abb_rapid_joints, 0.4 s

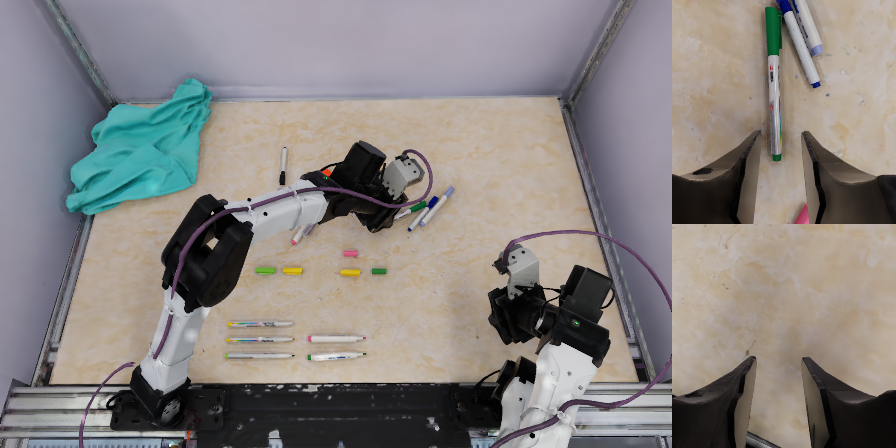R joints -31 32 24 -55 -37 -50, 153 -304 79, 61 32 -72, 46 -89 0, 38. L joints -44 127 95 -15 12 13, 379 -104 52, 31 -62 -72, -89 -46 1, 30. Camera -156 -26 969, 49 2 -87, 0 -100 -3
T_ROB_R: MoveAbsJ [-30.9,31.6,23.6,-54.8,-36.5,-49.7], vmax, fine, tool0;
T_ROB_R: g_MoveTo 38.3;
T_ROB_L: MoveAbsJ [-43.8,127.0,94.6,-15.1,12.4,13.3], vmax, fine, tool0;
T_ROB_L: g_MoveTo 29.8;

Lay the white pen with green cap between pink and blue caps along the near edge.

T_ROB_R: MoveAbsJ [-30.9,32.3,23.5,-54.2,-37.6,-51.1], vmax, fine, tool0;
T_ROB_R: g_MoveTo 38.4;
T_ROB_L: MoveAbsJ [-43.7,127.4,94.4,-14.3,12.3,13.3], vmax, fine, tool0;
T_ROB_L: g_MoveTo 30.5;
